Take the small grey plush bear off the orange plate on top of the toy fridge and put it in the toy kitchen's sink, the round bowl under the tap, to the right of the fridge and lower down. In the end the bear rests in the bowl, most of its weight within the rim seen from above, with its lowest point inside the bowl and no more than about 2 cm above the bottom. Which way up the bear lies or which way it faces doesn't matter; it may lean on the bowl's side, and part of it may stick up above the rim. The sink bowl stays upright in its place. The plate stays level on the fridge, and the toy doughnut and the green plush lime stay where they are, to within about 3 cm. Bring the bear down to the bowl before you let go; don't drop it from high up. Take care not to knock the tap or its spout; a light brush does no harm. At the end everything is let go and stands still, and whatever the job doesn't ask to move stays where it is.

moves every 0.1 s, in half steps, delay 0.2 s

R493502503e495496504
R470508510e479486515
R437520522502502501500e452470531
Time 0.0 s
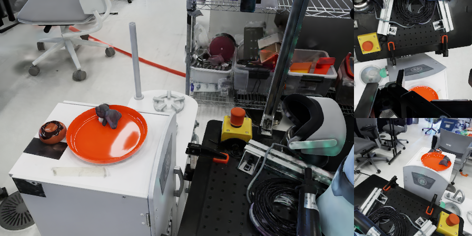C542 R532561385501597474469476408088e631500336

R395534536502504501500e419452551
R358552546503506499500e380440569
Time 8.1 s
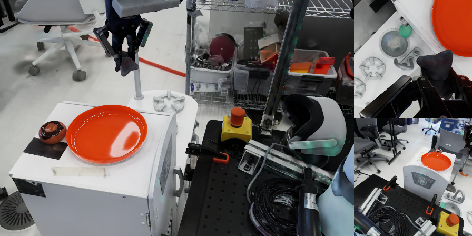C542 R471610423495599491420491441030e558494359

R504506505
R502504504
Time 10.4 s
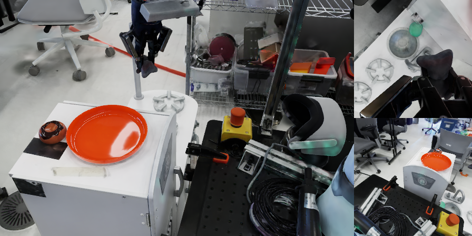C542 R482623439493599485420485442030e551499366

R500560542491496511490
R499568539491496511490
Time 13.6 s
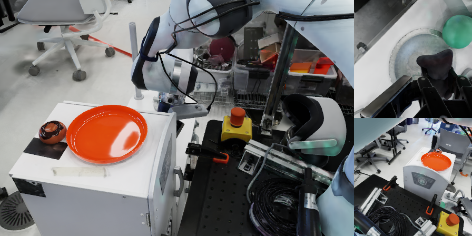C542 R489713446482592466424465445030e529560401

R464586489500502512490
R462584488500502512490
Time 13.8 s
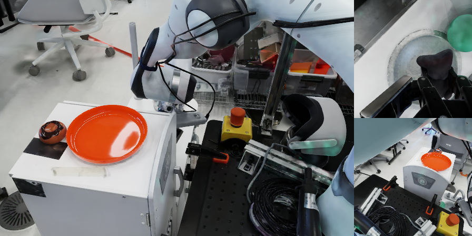C542 R488719445482592466424465445030e529565401

R462584486498504511490
R465576488498504511490
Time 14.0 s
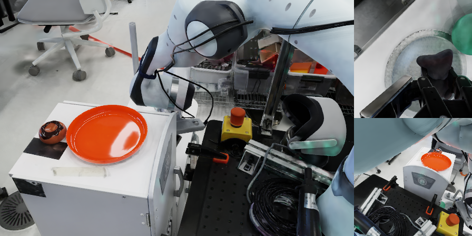C542 R486725443482592466424465445030e529570401

R467568489499506509490
R471556494499506509490
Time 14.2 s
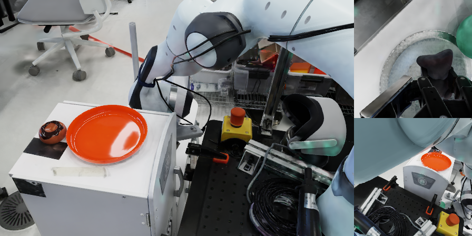C542 R485730441482592466425464444030e529576401

R472546496499508509490
R475534499499508509490
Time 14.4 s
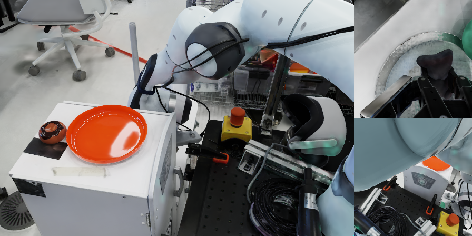C542 R484735440482592466426464444030e529580400

R477526500499508509490
R480518502497508508490
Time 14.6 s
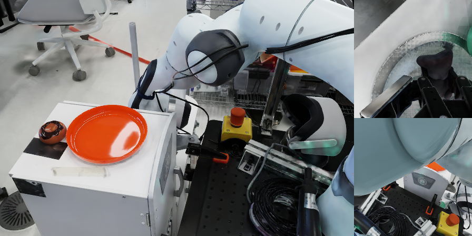C542 R483737439481592466426464444030e529583400

R481514500499508506490
R484512499499508506490
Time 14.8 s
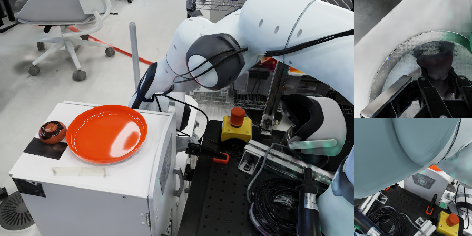C542 R482739440481592466426464444030e529584400

R487512499499506506490
R488510497499506506523
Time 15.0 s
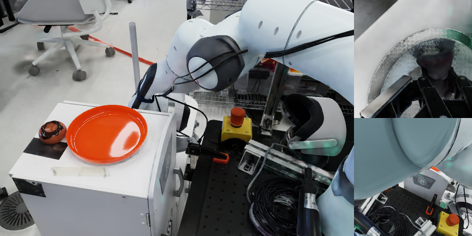C542 R482739440481592466426464444030e529585400

R488508497499506506523
R489506498497506505523
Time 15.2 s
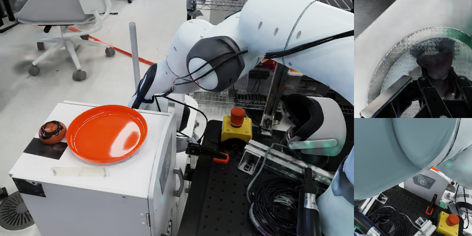C542 R482739440481592467426464444030e529585400

R489504498497506505514e513506510
R494496501499506506505e512496515
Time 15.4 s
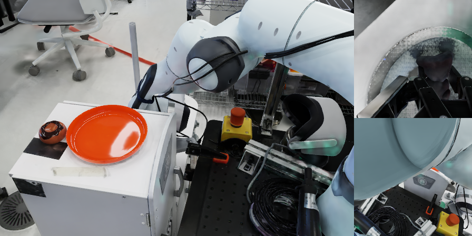C542 R482739440480592466425464444047e529585400

R500488504499506506500
R511466509
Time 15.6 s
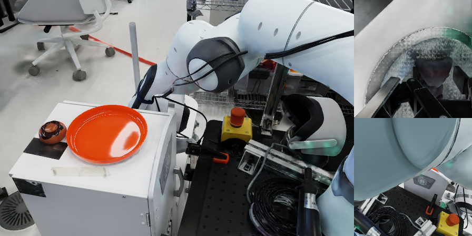C542 R481739439479592467425463445052e530585400

R520446510
R526416511
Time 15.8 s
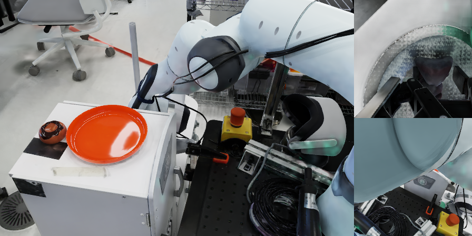C542 R481739440478592467425463446052e530585400

R531392515
R534382514496498502500
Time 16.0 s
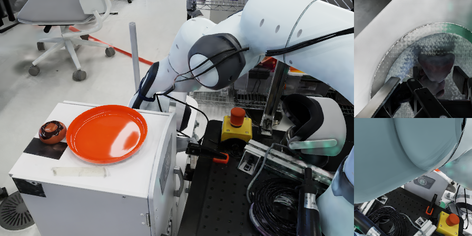C542 R482737442478592468424463447052e530582401

R536380511496496502500
R537394502494496501500
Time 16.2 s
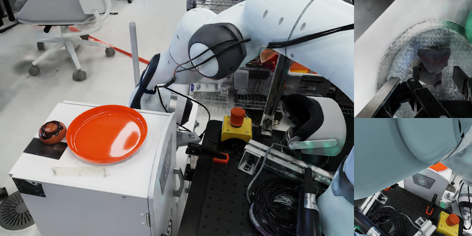C542 R483731445477592469424463447052e531577403

R535406493492494502500
R532426487492494502536
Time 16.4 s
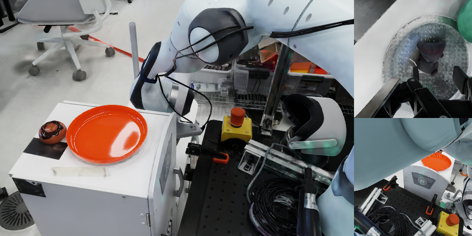C542 R484724448477593470423464447052e531570403

R529442483492494502536
R524458480492494502533
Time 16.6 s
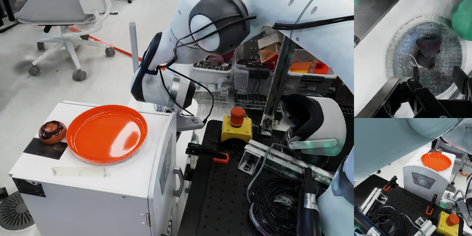C542 R486718449477593470423464447060e531565404

R520468479492494502524
R517474480492494502515
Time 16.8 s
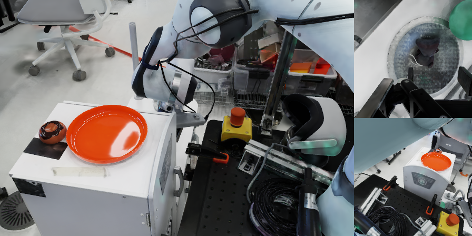C542 R486717449477593470423464447078e531563404

R513476482492494502506
R512476484493494503500
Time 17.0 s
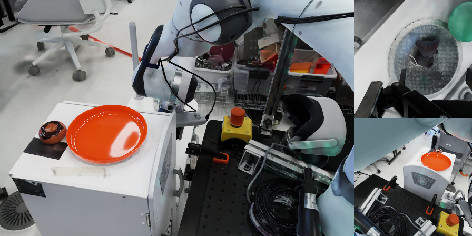C542 R487717449477592470423464447089e531563404

R512476484493494503500
R512478489493496503500
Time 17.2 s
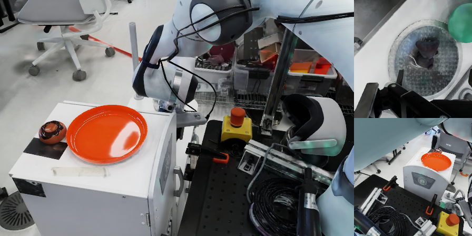C542 R487717448477592469424463447089e531562404

R509482494
R505490496
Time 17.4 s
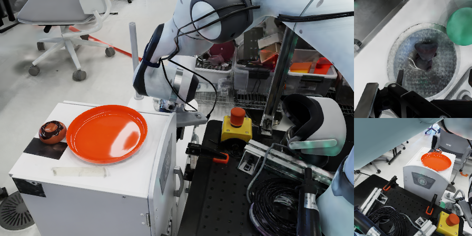C542 R488715447477592467425462446089e532561404

hold
R497502498
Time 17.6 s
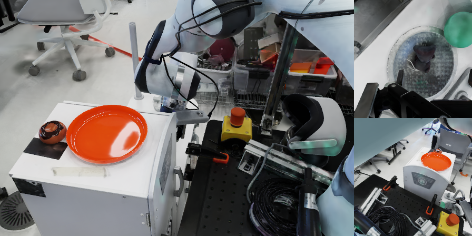C542 R489713447477591466425461447089e532560404

R495506497
R494506499
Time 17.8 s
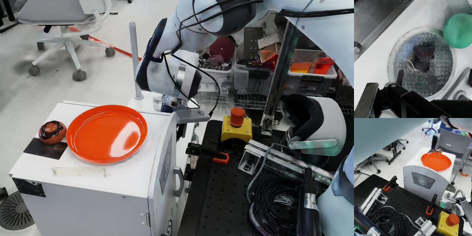C542 R489713447477591465425461447089e533559404

R494506501
R496506502
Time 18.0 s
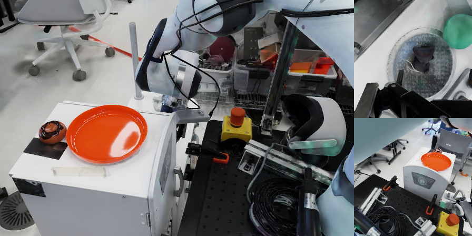C542 R489713446477591465425460447089e533559404

R498506503
R500506504
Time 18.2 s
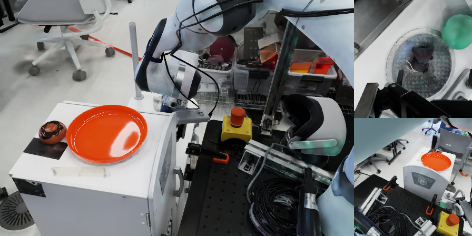C542 R489713446477591465425460447089e533559404

R500506504
R500506504
R500506504
R500506504
R500506504
R500504504
R500504504
R497504505
R500504504
R500502504
hold
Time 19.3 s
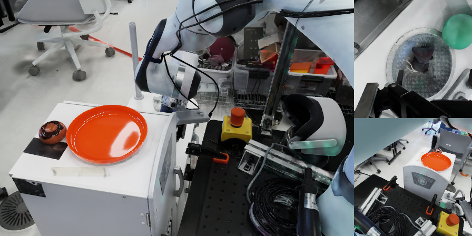C542 R488714446477591465425461446089e533560404

hold
hold
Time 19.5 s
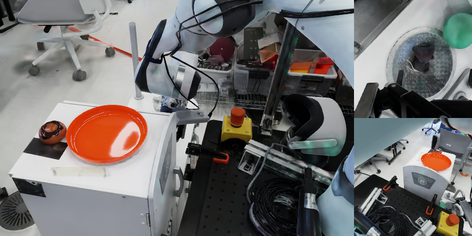C542 R488714446477591466425461446089e532560404

hold
hold
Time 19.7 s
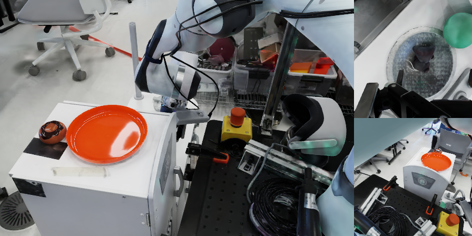C542 R488714447477591466425461446089e532560404

hold
hold
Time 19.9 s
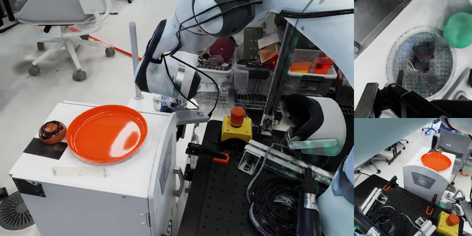C542 R488714447477591466425461446089e532560404

hold
hold
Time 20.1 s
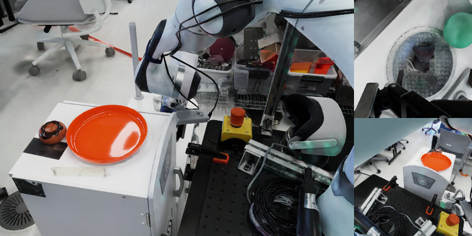C542 R488714447477591466425461446089e532560404

hold
hold
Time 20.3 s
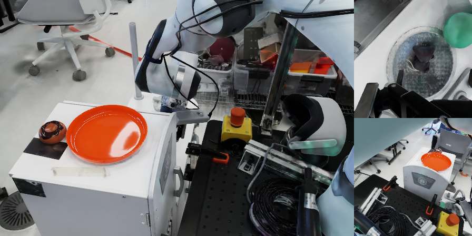C542 R488714447477591466425461446089e533560404

hold
hold
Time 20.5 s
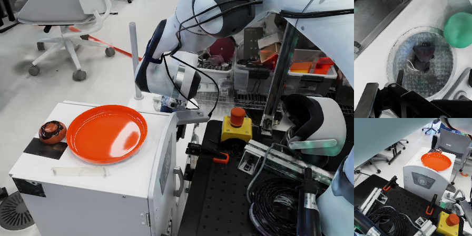C542 R488714447477591466425461447089e533560404

hold
hold
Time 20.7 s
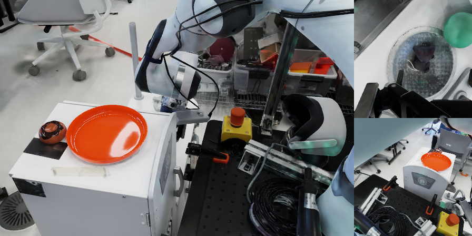C542 R488714447477591466425461447089e533560404

done
